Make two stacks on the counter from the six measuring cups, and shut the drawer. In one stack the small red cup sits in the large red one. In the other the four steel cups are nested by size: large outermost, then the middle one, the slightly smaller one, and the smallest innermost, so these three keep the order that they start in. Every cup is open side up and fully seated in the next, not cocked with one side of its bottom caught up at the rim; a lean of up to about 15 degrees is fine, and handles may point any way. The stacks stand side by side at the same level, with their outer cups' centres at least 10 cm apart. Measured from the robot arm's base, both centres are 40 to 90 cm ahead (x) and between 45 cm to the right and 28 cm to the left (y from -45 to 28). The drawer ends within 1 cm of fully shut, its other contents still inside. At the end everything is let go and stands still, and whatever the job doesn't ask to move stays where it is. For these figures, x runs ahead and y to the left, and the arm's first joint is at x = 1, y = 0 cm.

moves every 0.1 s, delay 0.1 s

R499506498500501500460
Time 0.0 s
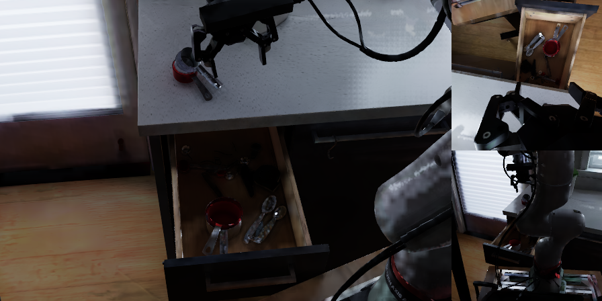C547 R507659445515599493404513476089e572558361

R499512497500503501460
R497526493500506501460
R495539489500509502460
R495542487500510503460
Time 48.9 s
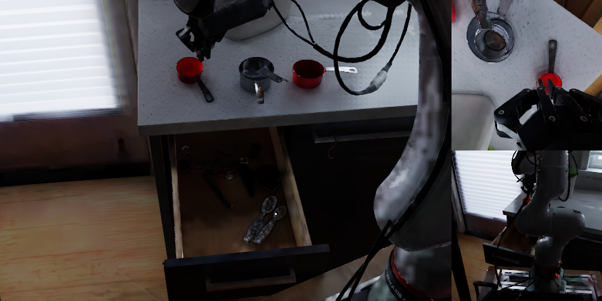C547 R487690499493599512416501446014e556576404

R479503509503502503500
R485502509502502502500
R487502509502502502500
R488502509502502502500
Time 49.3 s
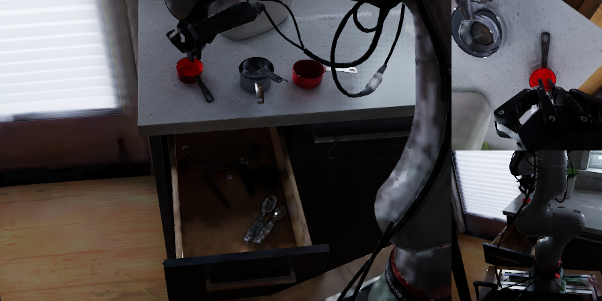C547 R482691499492599514415500447014e554577405

R487502508502502502500
R486502508502501502500
R486502508502501502500
R489502508
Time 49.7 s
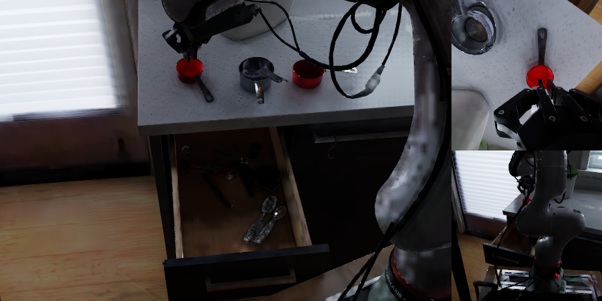C547 R480691500490598516415500447014e553577405

R493502507
R495501507
R496501507
R496501507
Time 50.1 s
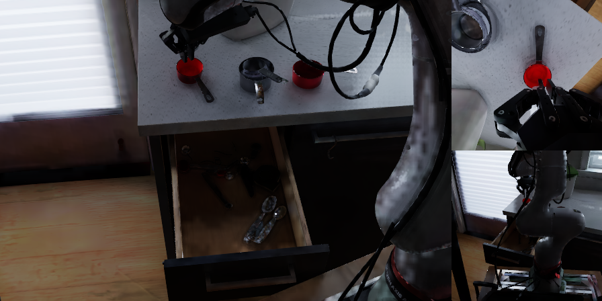C547 R478691500490598516415500447014e553578406

R496501507
R497501506
R498501505
R499501503
hold
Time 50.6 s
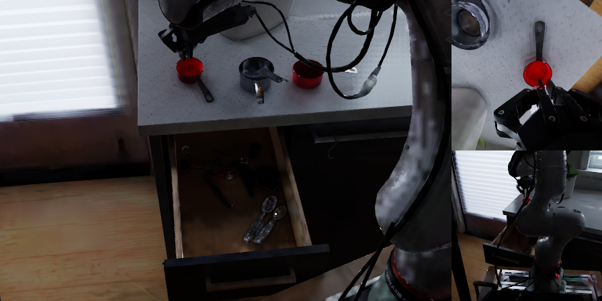C547 R477692502489598517415500448014e552578406

hold
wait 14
R505503498
R509508497
R509515498500501500500
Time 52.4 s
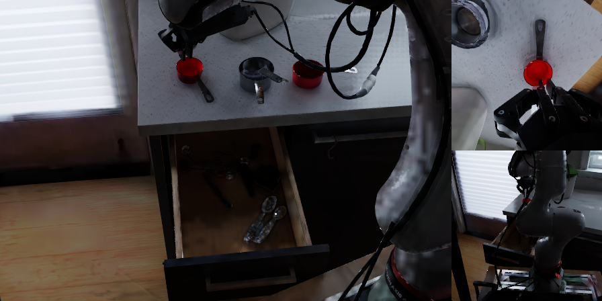C547 R478692502489598517414500448014e552579407

R508521499
R504525500
R500528502
R497527503
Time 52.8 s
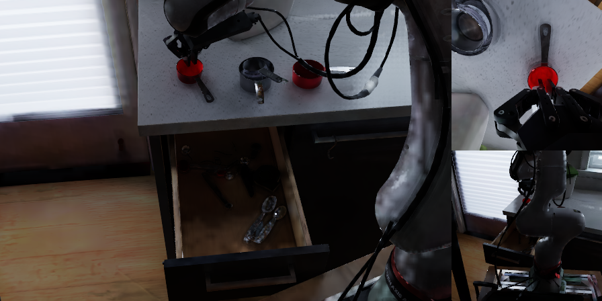C547 R480697502490598517414500449014e552580408

R496525504
R496518504
R496511504
R496505504
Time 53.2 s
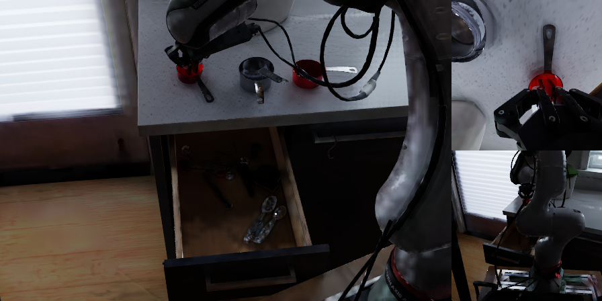C547 R480703502490598517414500449014e551582410

R496502504
R496502504
R496502503
R497503502500500500531
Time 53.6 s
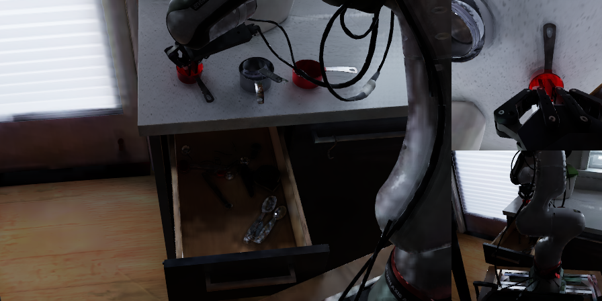C547 R480703502489598517414500449014e551582410

R497503501500500500531
R498502501500500500528
R499501500500500500517
R500500500500500500514
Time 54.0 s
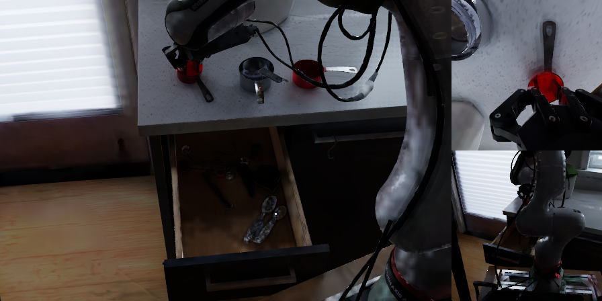C547 R479704503489598517414499449031e551583411

R501500499500500500514
R501500499500500500514
R501500499500500500514
R501500499500500500514
R501500499500500500514
R501500499500500500514
R501500499500500500514
R501500499500500500514
R502494498500500500514
R502488497500500500514
R504471496500500500514
R506453494500500500514
R525445493497505498514
R544445489493509497514
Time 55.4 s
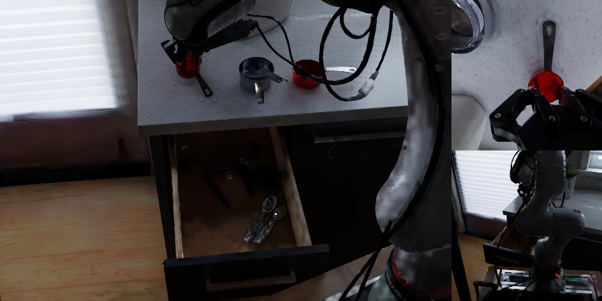C547 R479698504489598519414500449031e552581409

R556457488490512496514
R560469487490513497514
R555480486490512497514
R539488484492509498514
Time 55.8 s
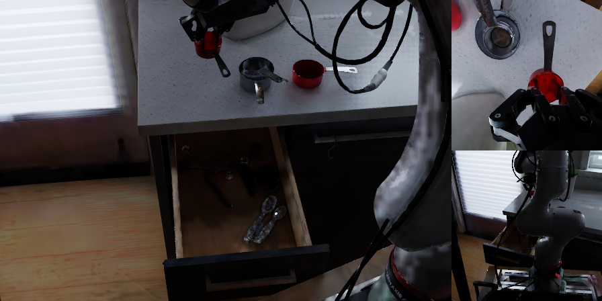C547 R493687505494599514409501459031e557575404

R531490484493507499514
R526490484493507499514
R524490485493506499514
R523489486494506499514
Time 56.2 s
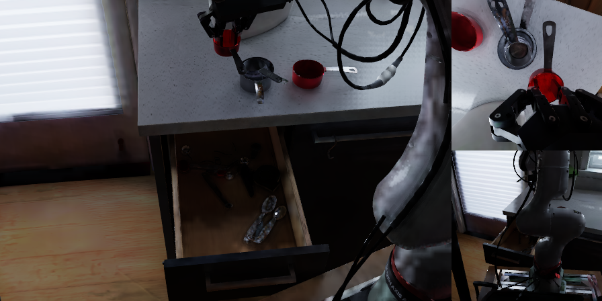C547 R502685504497599510406501466031e560573402

R520489487494505500514
R516489486495504500514
R511490486495503500514
R510491486495502500514
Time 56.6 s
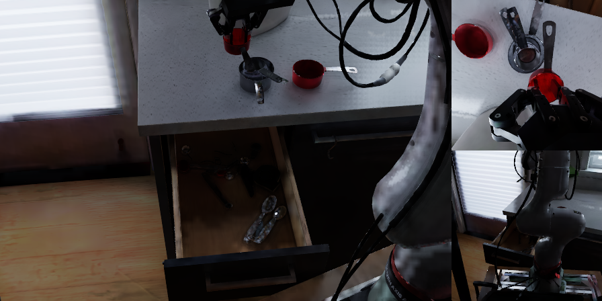C547 R508684504499600508404501471031e561572402

R510491487495502501514
R511491487495503501514
R512491488496503501514
R509491488496502500514
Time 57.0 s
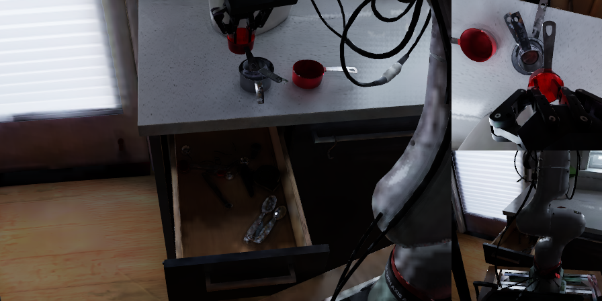C547 R510684504499600507404501473031e562572401

R506492487496501500514
R503492487496501501514
R502493488497500501514
R502493488497500501514
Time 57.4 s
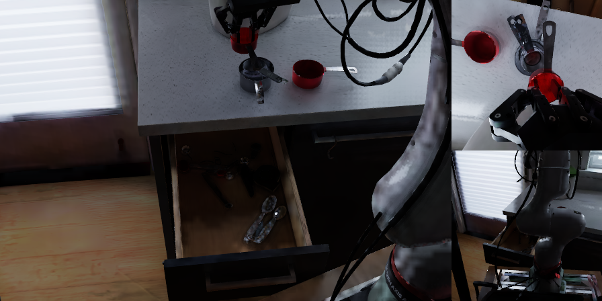C547 R512683504500600506403501474031e562572401

R502493488497500501514
R502493489497500501514
R501494492498500501514
R500497495499499501514
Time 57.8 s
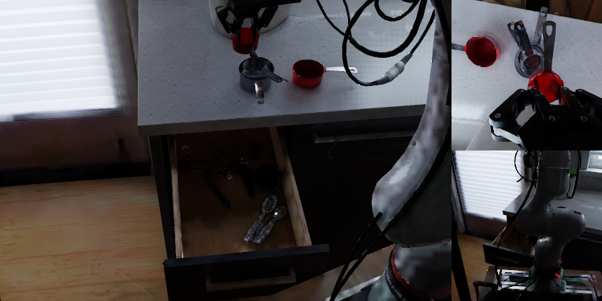C547 R512682502499600504403500475031e563571400

R499500498499498500514
R499502500500498500514
R499502501500499500514
R499502502500499500514
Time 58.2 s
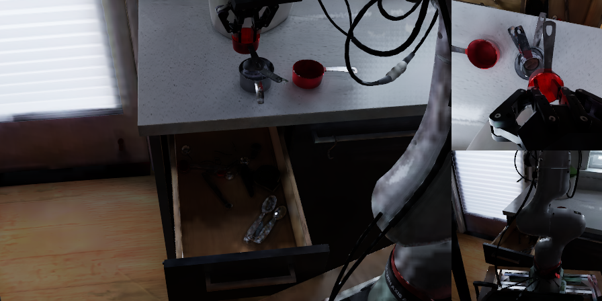C547 R512681500499600503403500474031e563570399

R499501503500500500514
R499501503500500500514
R499501503500500500514
R499501503500500500514
R499501503500500500514
R499501503500500500514
R499501503500500500514
R499501503500500500514
R499500503500500500514
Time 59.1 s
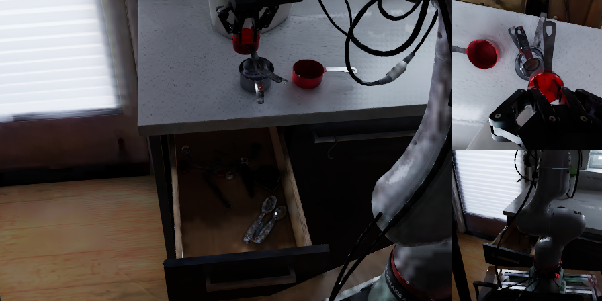C547 R512681500499600503403500474031e563570399

R499500502500500500514
R500500501500500500514
R500500500500500500514
R500500499500500500514
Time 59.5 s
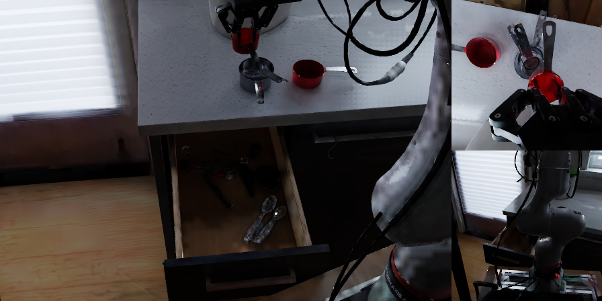C547 R512682501499600503403500474031e563571400

R500500499500500500514
R507500499500500500514
R513500499500500500514
R528500497500500500514
R540501495499500501514
R542501493499500501514
R546499491499500501514
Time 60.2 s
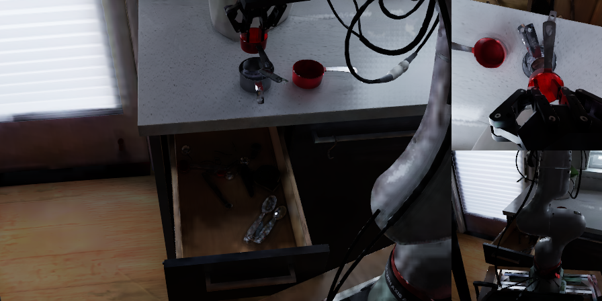C547 R519682502499600502404499474031e565570400

R548497489500500501514
R549497487500500501514
R537496488501501501514
R537499488501501501514
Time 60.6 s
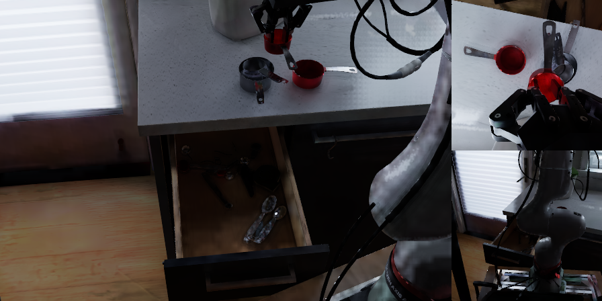C547 R532683502498600499404498474031e568569398

R539501488501500501514
R542503489501500501514
R539515491502500501514
R533524492502501501514
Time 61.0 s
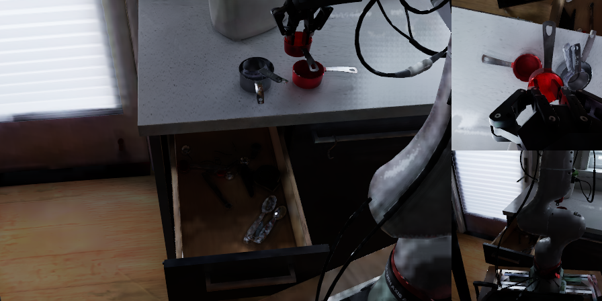C547 R543684501498600498404497474031e571567397

R521523493503500501514
R510527494503500501514
R503527497503500501514
R501527498503500501514
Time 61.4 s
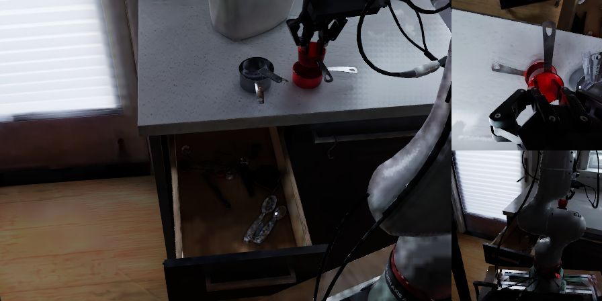C547 R550691499498600498404497474031e573568398

R500523499502501501514
R500519500502501501514
R500515501502501500514
R500513501503500500514
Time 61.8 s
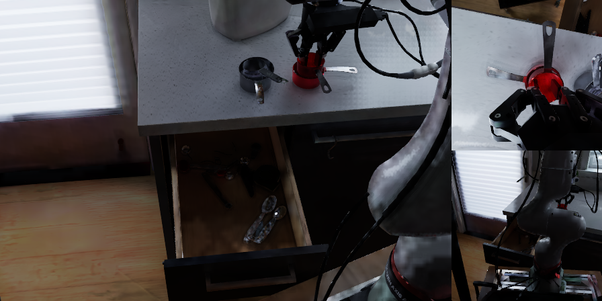C547 R550697499497600497404497474031e572569400

R500512501503500500514
R500510501503500500514
R500510500503500500514
R500511500503500500514
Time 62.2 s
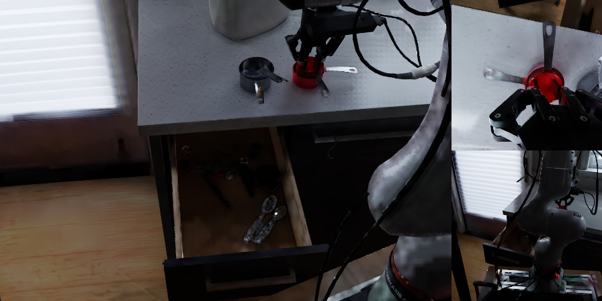C547 R550700499497600497404497474031e572570402

R500509499503500500514
R501507499503500500514
R501504499503500500514
R501502499503500500514
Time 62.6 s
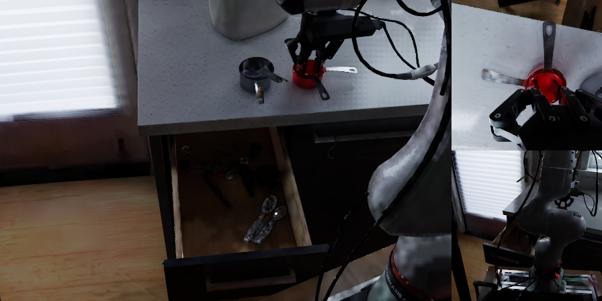C547 R550702499497600498404496474031e572571403

R501501499502500500514
R501501499502500500514
R501501499502500500514
R501500498502500500473
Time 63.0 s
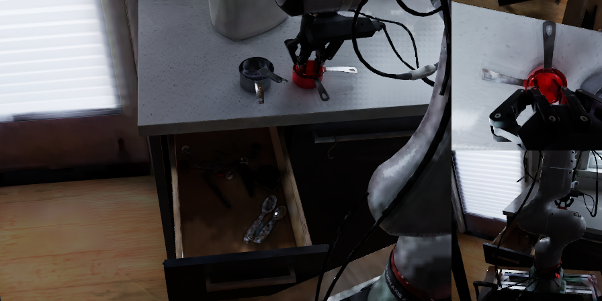C547 R550703499497600499404497474031e572571403

R500499498501500500473
R500499498500500500473
R500499498
R500498499500500500484
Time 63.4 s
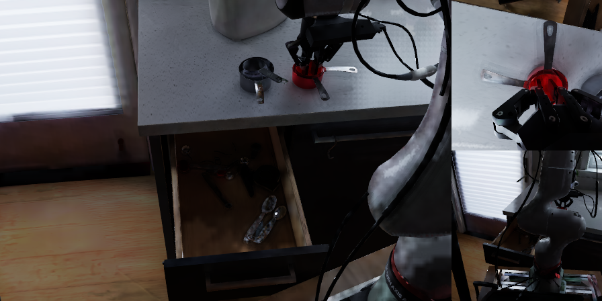C547 R550703499497600500404497474015e572571403

R500498499500500500495
R499498500
R500500500
R500500500
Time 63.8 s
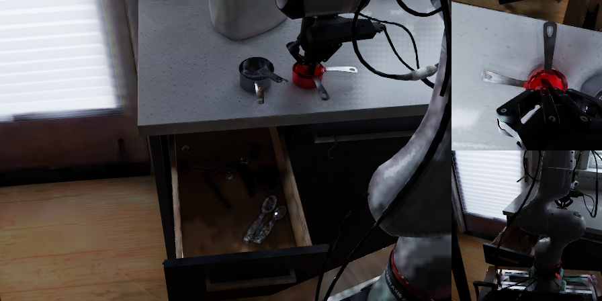C547 R550703499497600500404497474004e572571403

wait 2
R500494500
R500487500
R500467499
R500449497
R495451483
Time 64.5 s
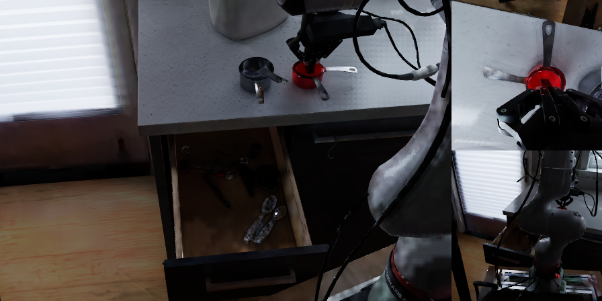C547 R550699500497600501404497474004e572569400

R489459470
R485472458
R488486462
R487495459
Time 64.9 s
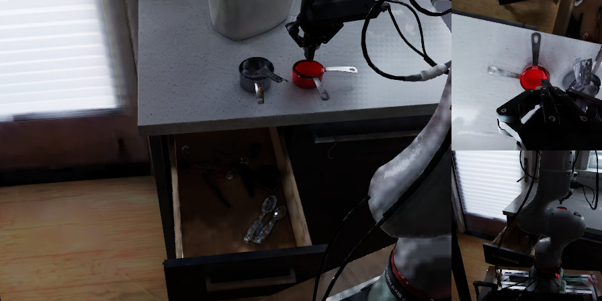C547 R547687494496600502404497472004e573565391

R487499457498502499496
R484501453498503499514
R486500462
R485499462
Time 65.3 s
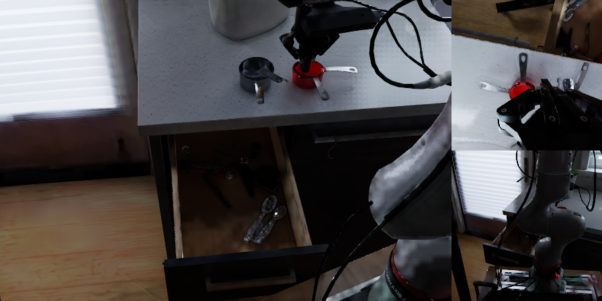C547 R544687482497600499404496471008e573562383

R485500461501503499490
R483501457501503499486
R486500466501503499489
R485500465501503500500
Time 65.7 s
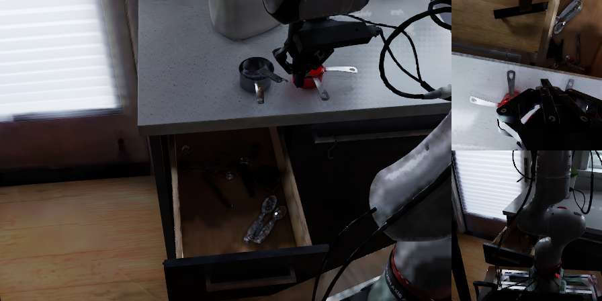C547 R539688470497600498404496472004e573560375

R485501464501503500500
R483502459501504499500
R486502467501504499496
R485502466501504499514
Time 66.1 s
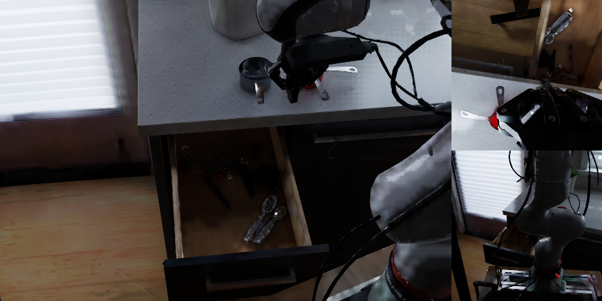C547 R535689459497600497404496472003e574559368

R484502464501504499500
R482504460501504499500
R485502468501503499490
R485503467501504499486
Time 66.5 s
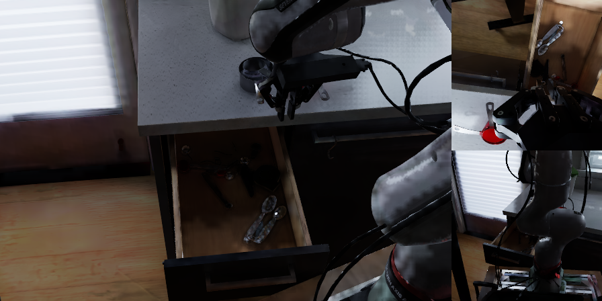C547 R531691448497600496404496474016e575558362

R484503466501504499489
R482505461500505498500
R484504469501504498500
R484504468501504498500
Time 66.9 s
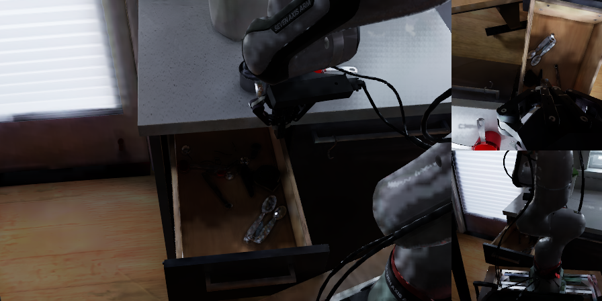C547 R527693437498600495403496475004e576558356

R483504467501504499496
R481505462500504499514
R484503469501504499500
R483504468501504499500
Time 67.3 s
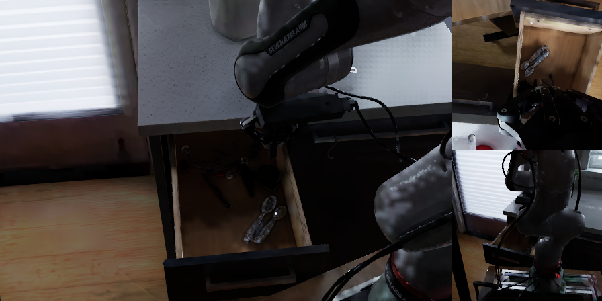C547 R522696426498600493403497477008e577559352

R483504466501504499491
R480506461500504499486
R483504469501504499489
R483504468501504498500
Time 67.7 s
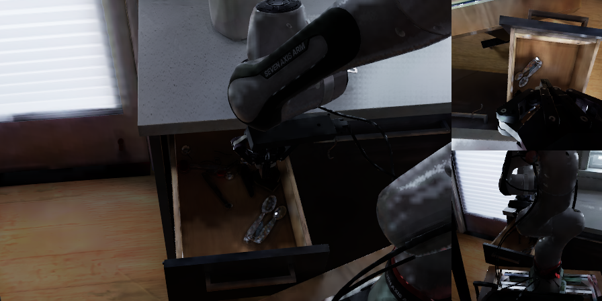C547 R518698415499600492402497479004e578559348

R482504466501504498500
R479506461500504498500
R482504469501503499496
R482505467501504499514
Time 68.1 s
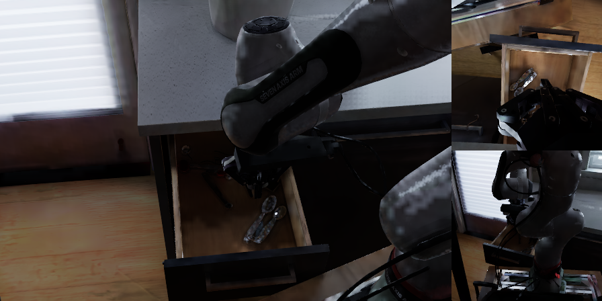C547 R514700404500600490402498481004e579559345

R481505465500504499500
R479506459500504499500
R481505467500503499490
R481505466500503499486
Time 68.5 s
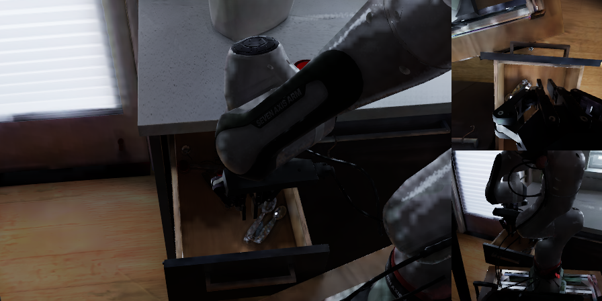C547 R510702394500599489401498483016e580560344

R480506464500504499489
R477508458500504499500
R480507464500503499500
R479510462499503498500
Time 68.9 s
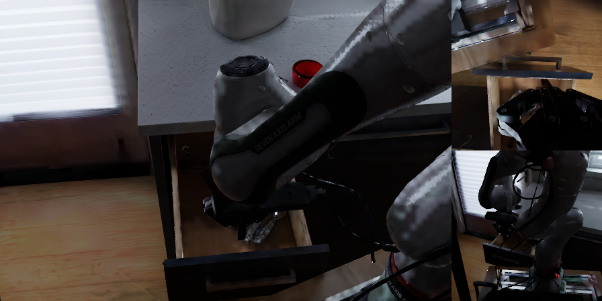C547 R507704384500599489401498485003e580560343

R478513461498503498496
R476515456498504498514
R478512463498503499500e478499510
R477520465497503499500
